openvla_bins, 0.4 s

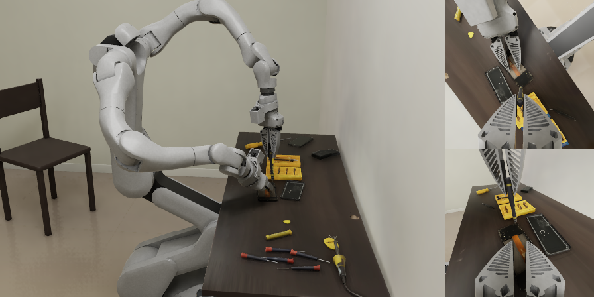R 166 154 1885, 40 34 85, 87 17 -47, 31. L 191 22 1931, 9 95 30, -75 -13 65, 15. Camera 811, 0 -94 -34

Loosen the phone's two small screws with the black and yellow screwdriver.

129 126 128 128 128 127 68 127 128 129 124 81 113 0
